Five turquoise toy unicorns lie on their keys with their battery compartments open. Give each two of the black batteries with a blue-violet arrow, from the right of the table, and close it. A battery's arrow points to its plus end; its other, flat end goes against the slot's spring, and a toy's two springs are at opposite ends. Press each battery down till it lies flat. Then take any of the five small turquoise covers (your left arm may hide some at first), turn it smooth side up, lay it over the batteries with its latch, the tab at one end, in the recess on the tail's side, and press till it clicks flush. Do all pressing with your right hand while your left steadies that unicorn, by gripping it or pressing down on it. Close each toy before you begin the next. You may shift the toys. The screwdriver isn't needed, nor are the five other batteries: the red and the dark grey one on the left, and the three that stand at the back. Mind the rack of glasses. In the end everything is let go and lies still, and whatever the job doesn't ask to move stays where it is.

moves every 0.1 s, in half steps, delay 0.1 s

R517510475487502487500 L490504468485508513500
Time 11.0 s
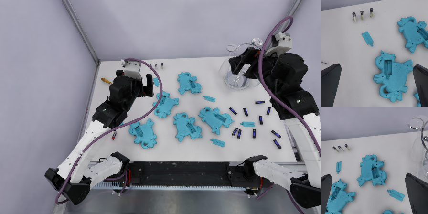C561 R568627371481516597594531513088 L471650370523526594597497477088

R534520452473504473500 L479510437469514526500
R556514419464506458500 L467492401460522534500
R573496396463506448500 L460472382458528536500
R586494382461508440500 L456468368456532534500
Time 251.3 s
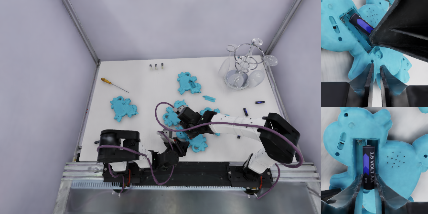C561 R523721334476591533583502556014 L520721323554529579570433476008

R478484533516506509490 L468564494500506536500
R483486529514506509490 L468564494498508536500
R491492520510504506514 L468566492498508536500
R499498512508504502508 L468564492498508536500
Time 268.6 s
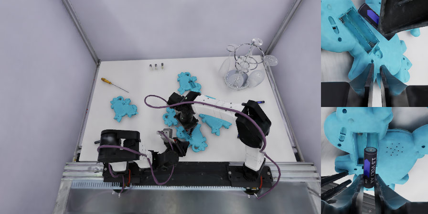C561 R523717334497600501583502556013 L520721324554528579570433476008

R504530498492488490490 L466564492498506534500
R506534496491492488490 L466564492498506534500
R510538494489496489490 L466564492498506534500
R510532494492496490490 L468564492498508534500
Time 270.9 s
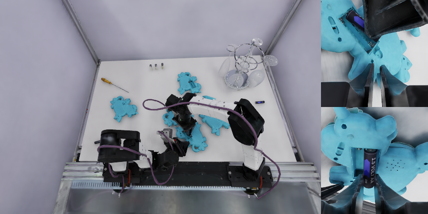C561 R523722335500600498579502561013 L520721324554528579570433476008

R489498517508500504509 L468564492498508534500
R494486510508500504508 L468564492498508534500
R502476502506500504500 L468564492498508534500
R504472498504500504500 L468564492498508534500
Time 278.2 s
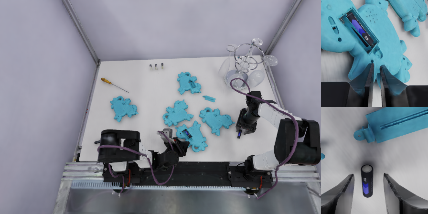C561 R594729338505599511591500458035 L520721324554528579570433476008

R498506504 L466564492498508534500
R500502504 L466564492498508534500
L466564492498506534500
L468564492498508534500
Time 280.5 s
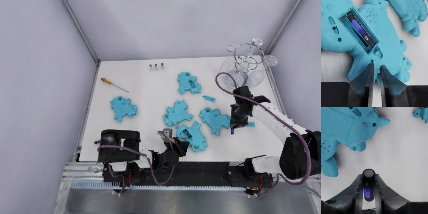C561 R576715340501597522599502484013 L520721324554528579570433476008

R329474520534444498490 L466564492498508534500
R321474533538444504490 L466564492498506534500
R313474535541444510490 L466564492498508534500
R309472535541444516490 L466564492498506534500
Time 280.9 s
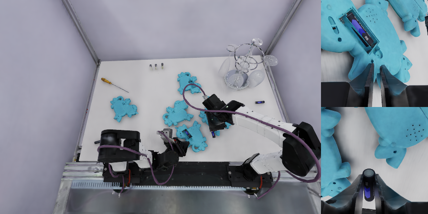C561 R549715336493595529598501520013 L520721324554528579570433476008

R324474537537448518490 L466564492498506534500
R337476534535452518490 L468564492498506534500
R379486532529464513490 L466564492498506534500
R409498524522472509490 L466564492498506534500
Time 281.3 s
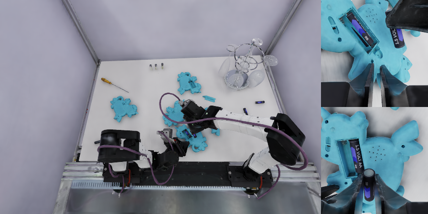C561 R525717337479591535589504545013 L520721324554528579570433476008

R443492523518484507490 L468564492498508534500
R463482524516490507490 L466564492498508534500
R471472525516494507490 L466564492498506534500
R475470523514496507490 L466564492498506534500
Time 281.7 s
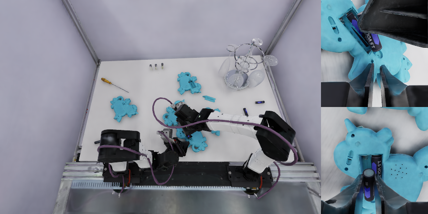C561 R519720337475590536585503552013 L520721324554528579570433476008

R477472521514496505490 L466564492498506534500
R479472521514496505490 L468564492498506534500
R479474519512496505490 L466564492498506534500
R485480513508498506490 L466564492498506534500
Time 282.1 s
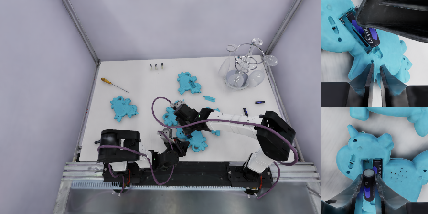C561 R518718339474589538585502553013 L520721324554528579570433476008

R492486508506498504490 L468564492498508534500
R498494502 L466564492498506534500
R500496500 L466564492498506534500
R500496498 L466564492498508534500
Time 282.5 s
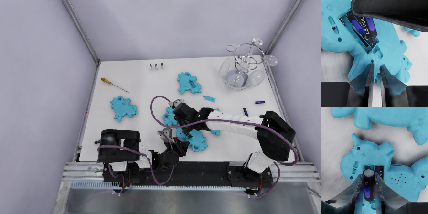C561 R516717340472587541584502554013 L520721324554528579570433476008

R502496498 L468564492498508534500
R502496498 L468564492498506534500
R502498498 L466564492498506534500
L468564492498506534500
R502502498 L466564492498508534500
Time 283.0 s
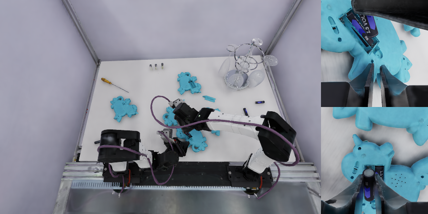C561 R516716340471586541584502554013 L520721324554528579570433476008

R502504498 L468564492498506534500
R502504498 L466564492498506534500
R502504498 L466564492498508534500
R502504498 L466564492498506534500
R502504498 L466564492498506534500
R502504498 L466564492498506534500
R504504498 L468564492498508534500
R502504498 L466564492498506534500
R502514494496500496490 L468564492498508534500
R504524490494500492490 L466564492498506534500
R504532490494500490490 L466564492498506534500
R505540488491500488490 L466564492498506534500
R508542490491500488490 L466564492498508534500
R508538492492500490490 L466564492498508534500
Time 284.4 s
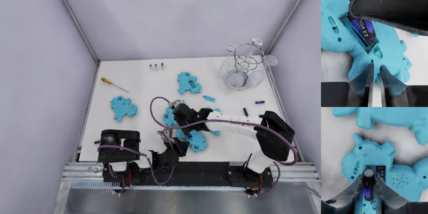C561 R516718340472587540584501555013 L520721324554528579570433476008

R508528494494500492490 L468564492498506534500
R506524494494500492490 L466564492498506534500
R506522494494500494490 L466564492498506534500
R506522494496500494490 L466564492498508534500
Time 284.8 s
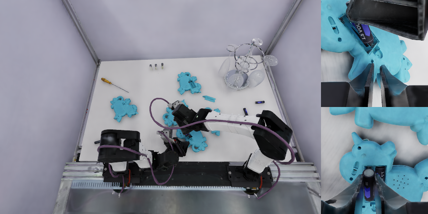C561 R516719339474588539584501555013 L520721324554528579570433476008

R506520494496500494490 L466564492498506534500
R506520494496500494490 L466564492498506534500
R506518494496500494490 L468564492498508534500
R504514496 L466564492498508534500
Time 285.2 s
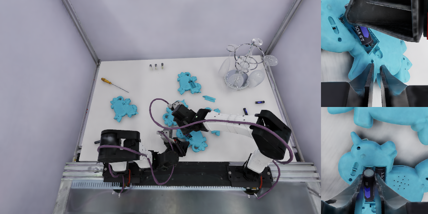C561 R516721339475589539584500555013 L520721324554528579570433476008

R502506496 L468564492498506534500
R502502496 L466564492498506534500
L468564492498506534500
L466564492498506534500
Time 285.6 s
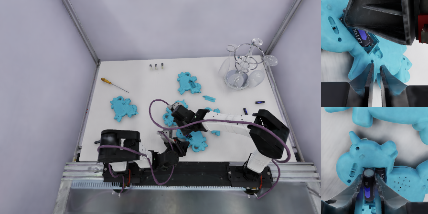C561 R517722339476589538584499555013 L520721324554528579570433476008

R509504488494500496490 L466564492498506534500
R515508479488498495490 L466564492498506534500
R521510473486498491490 L466564492498506534500
R525512469484498491490 L468564492498508534500
R521510475488498491490 L466564492498508534500
R519508477488498493490 L466564492498506534500
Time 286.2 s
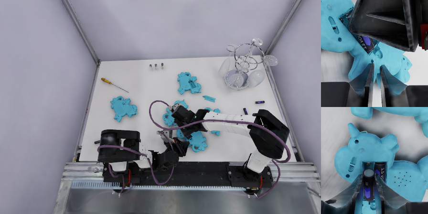C561 R518722337478591535583499555013 L520721324554528579570433476008

R513506483492500494514 L466564492498506534500
R506504490494500498509 L466564492498506534500
R500490496498500504507 L466564492498506534500
R488474507504500510500 L466564492498506534500
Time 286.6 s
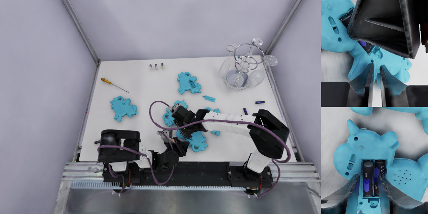C561 R518723337478591534583499556023 L520721324554528579570433476008

R487468513509502512500 L466564492498506534500
R487462517511502513500 L466564492498506534500
R487462517511502513500 L466564492498506534500
R487466517511502511500 L466564492498506534500
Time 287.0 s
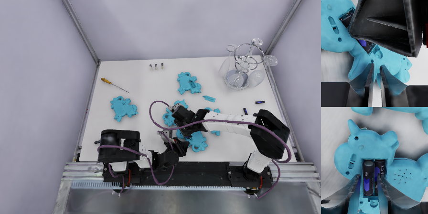C561 R518722337477591535583499556021 L520721324554528579570433476008

R489474515508502510500 L466564492498506534500
R491478512508502508500 L466564492498506534500
R491478512508502508500 L466564492498506534500
R491480512508502508486 L466564492498506534500
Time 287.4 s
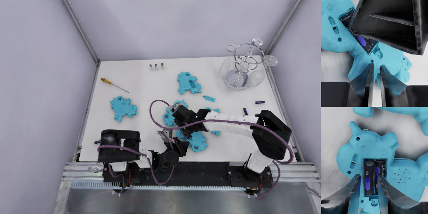C561 R518721337476590535583500556021 L520721324554528579570433476008

R493482512506502508486 L466564492498506534500
R496494508504502504491 L466564492498506534500
R500510504500502498500 L466564492498506534500
R506524500498502492500 L466564492498508534500
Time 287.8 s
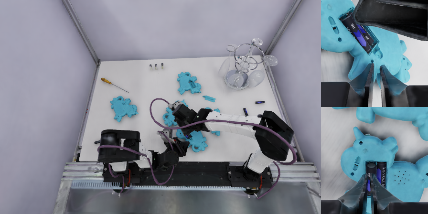C561 R516718338473589538583501555004 L520721324554528579570433476008

R508532498496502490500 L466564492498506534500
R516544491491500484500 L466564492498506534500
R521558483487500481500 L466564492498506534500
R538570468481500475500 L466564492498506534500
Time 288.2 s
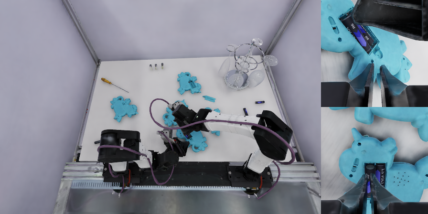C561 R517720338475589538583500555004 L520721324554528579570433476008

R554576455474498469500 L466564492498506534500
R569580445470498463500 L466564492498506534500
R587592430464498458500 L466564492498508534500
R587590432466498458500 L466564492498508534500
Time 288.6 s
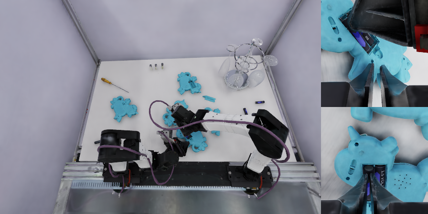C561 R518723338478591536583498555004 L520721324554528579570433476008

R579578436468498462500 L468564492498506534500
R579578436468498462500 L466564492498506534500
R579578436468498462500 L466564492498506534500
R579578436468498462500 L466564492498508534500
R579578436468498462500 L466564492498508534500
R579578436468498462500 L466564492498506534500
R579578436468498462500 L466564492498506534500
R558546455477500473500 L478538495499506524500
R535516472485500485500 L488512497499504514500
R513486489494500494500 L498486500500502504500
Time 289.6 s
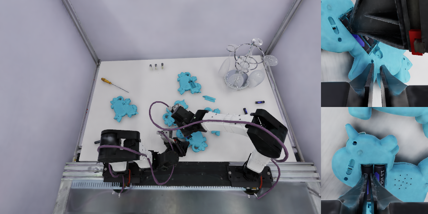C561 R518724337479591535583498555004 L520721324554528579570433476008

R492456506502502504500 L508462502500500494500
R490434502500504508500 L510466504500498492500
R482414503497506512500 L514468505502498490500
R482400505484526543500 L512476503502498492500
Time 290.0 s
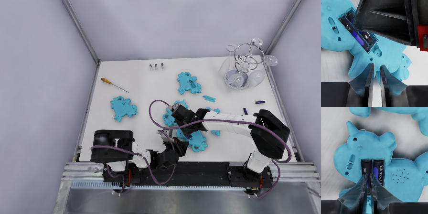C561 R518719338477591536584499555004 L519719323555530578571434475008

R486398507471544571500 L510480504502498492500
R511396519463556600540 L504468504500500502500
R528396533460562616540 L498452502500502510500
R538406540464552622540 L498440502505514526500
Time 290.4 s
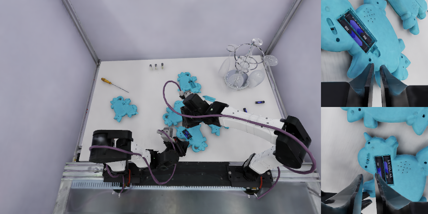C561 R519703342456581539588531535029 L520717323555531578572435475008

R534408544472542624515 L496446502508524542500
R538418546482528619511 L497460524515544569538
R544420548492518615500 L500466544520562591538
R546432544499508600500 L508474584525580599527
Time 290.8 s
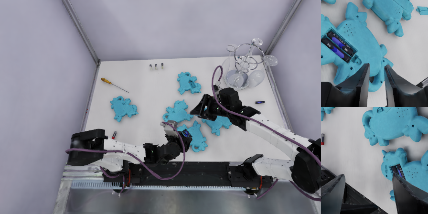C561 R531694351433555550565576503057 L521705326558535573577446465032

R548440540504502588500 L515486603527594603500
R537466528505498564500 L516512617525604599500
R531496523502496546500 L518530615523610595500
R514502507501490528500 L526528613518614581500
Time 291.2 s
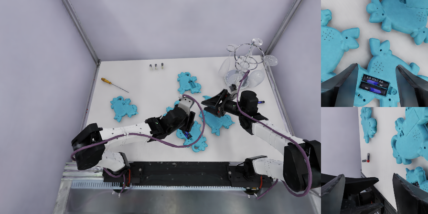C561 R542690359424528559532595496058 L523699347559555559576487436046

R504496498503490518500 L536516612515616567500
R496488492505488512500 L553508604512612549500
R496492490502490508500 L563508595510606538500
R498502490498490504500 L570512573507598526500
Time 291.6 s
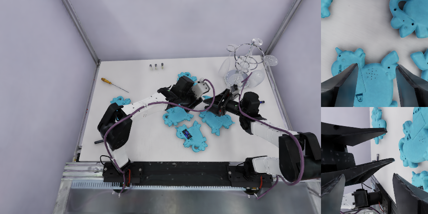C561 R543689360422521559524597498058 L530700370560572535538512409046

R498506490496492504500 L575510558505592516500
R500508492496494502500 L578514546506584506500
R500510494 L580518542506578498500
R500508496 L574540538509576488500
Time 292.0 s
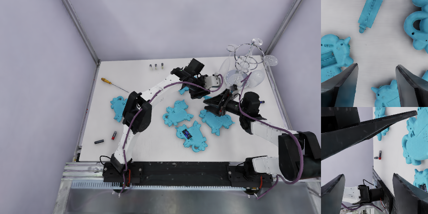C561 R542689359420519556522597499058 L544701384564575514498520402046

R500504498 L570560539511576481500
L546580530509562482500
L531582527509550480500
L510578506501532486500
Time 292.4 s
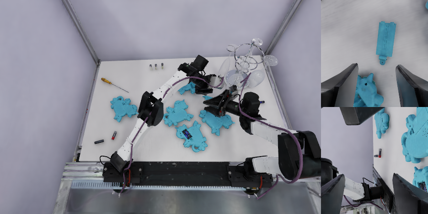C561 R542690359419520555522597498058 L554711392570571498469527409046

L506564496499520488500
L508544496498512490500
L510520498500508490500
L516488505503506486500
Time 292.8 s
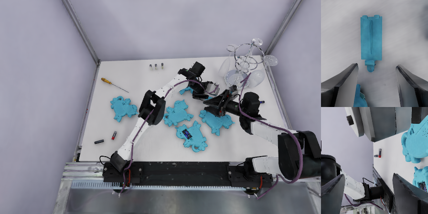C561 R542690359419520555522597498058 L553723391569571490461525411046

L514488505501506486500
L510490502499504488500
L508492500498504490500
L506494500498502492500
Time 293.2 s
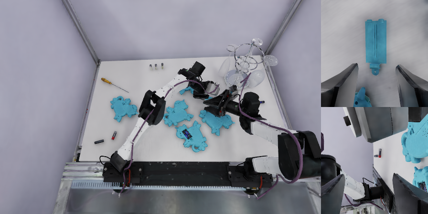C561 R542690359419520555522597498058 L554722392571569490461528412046

L502490502
L500494504
L498496502
L500494500
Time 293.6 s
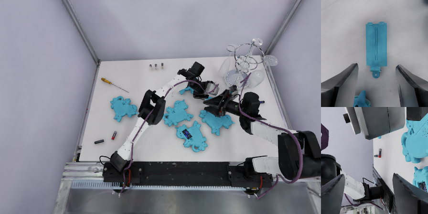C561 R542690359419520555522597498058 L554722392573567489461528412046

L500494500
L500494498
L500494498
L500494498
L500494500
L500496500
L500496500
L500494500
L500496500
L500496500
L500496500
L500496500
L500496500
L500496500
L502500508504500498478
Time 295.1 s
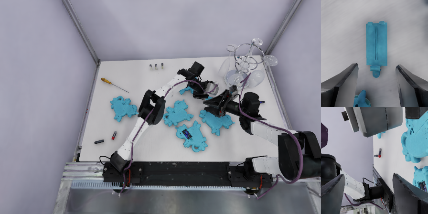C561 R542690359419520555522597498058 L554722392573567488461528412046

L503506516508500498478
L503514514508500498484
L503522514508500498500
L503530512506500498500
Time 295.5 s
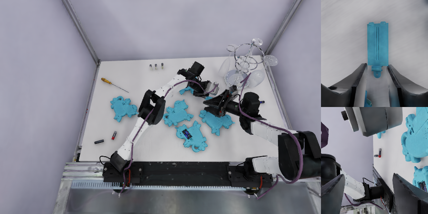C561 R542690359419520555522597498058 L555722392574567489461529412024

L500532510
L501526512506500498500
L500524510
L500518510
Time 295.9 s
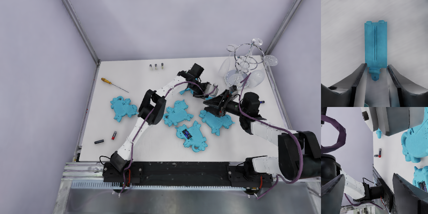C561 R542690359419520555522597498058 L555725392574567489461529413024

L500514510
L498512510
L498512508
L498514508
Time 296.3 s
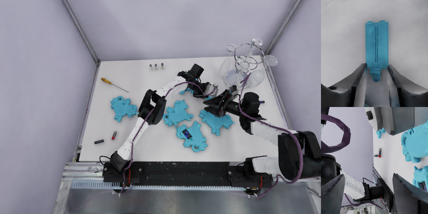C561 R542690359419520555522597498058 L555725393574566490461530413024

L498514506
L496510506
L496508506
L496506506
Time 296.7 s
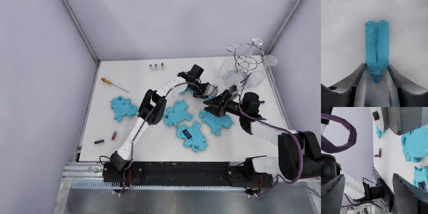C561 R542690359419520555522597498058 L555726393575566490461531413024

L496506504
L496506502
L498506500
L500506498
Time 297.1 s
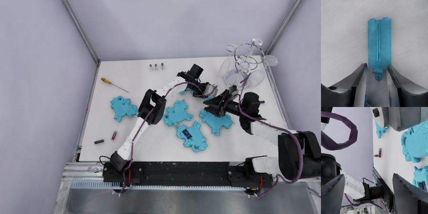C561 R542690359419520555522597498058 L555726394575566491461532413024

L500506498
L500506498
L500506498
L500504498
L500504498
L500504498
L500504498
L500504498
L500504498
L500504498
L500504498
L500504498
L500508498
L500510496500500500500
L500510498
L500510498
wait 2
L500504498
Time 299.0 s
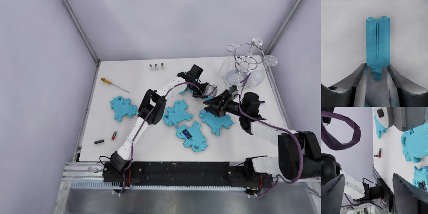C561 R542690359419520555522597498058 L555727394575566491461532413024

L500504498
L498504496
L496504496
L496504494
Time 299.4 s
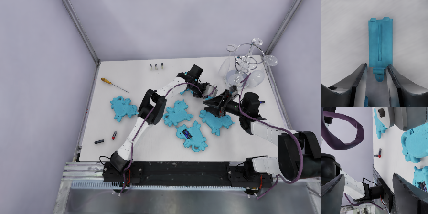C561 R542690359419520555522597498058 L555727394576565491462533414024

L496504494
L496504494498500504476
L496504494498500504476
L498502496498500502485
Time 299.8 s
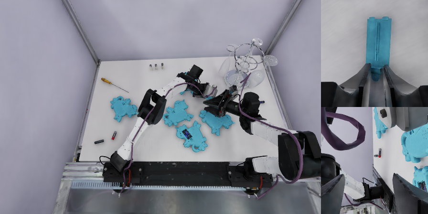C561 R542690359419520555522597498058 L555727394575565491462533414015

L498502496498500502487
L498502496498500502487
L498502496498500502487
L496478496496498502490
L494456496494494502490
L494426502488476499490
L498400508480458493490
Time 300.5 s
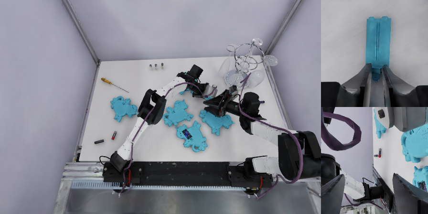C561 R542690359419520555522597498058 L554727393574567491462530412014

L494370508469434481490
L490344506465418472490
L478342501460408460490
L476340505462406452490
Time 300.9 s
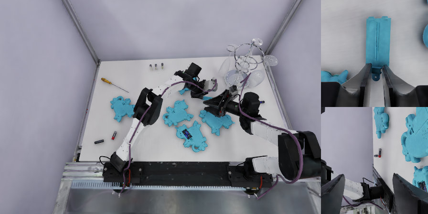C561 R542690359419520555522597498058 L548719389573569499489510401014

L466360504459406444490
L456378508457406438490
L446392507455406432490
L446392507456410428490
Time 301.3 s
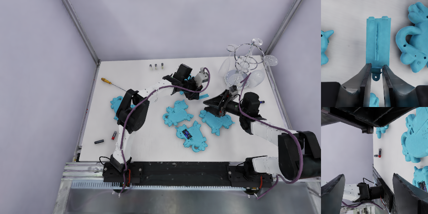C561 R542690359419520555522597498058 L538708382577562517534484407014

L448384507458414420490
L450378506460418414490
R476482497501488512500 L446376505459422408490
R452462494501476522500 L442376503461426404490
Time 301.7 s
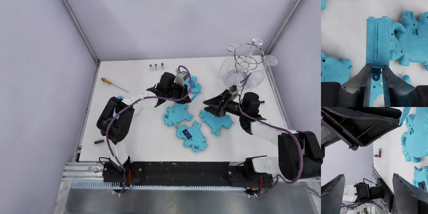C561 R542690359419520555522597498058 L525704376578552536561449440014

R424462510496458532500 L438374501461432400490
R399462521490444537500 L436372499463436396490
R396468541488438537500 L432376495467442391490
R400472543486438533500 L429380489469446391490
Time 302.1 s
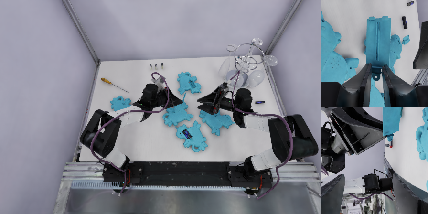C561 R533689362410513541512599495058 L512698370577537553552417482014

R418476540491448526500 L439392487475454399490
R434482535493458518500 L449396486484460409490
R459486516497470512500 L488412495497474432490
R478488501496480506500 L518432499506484452490
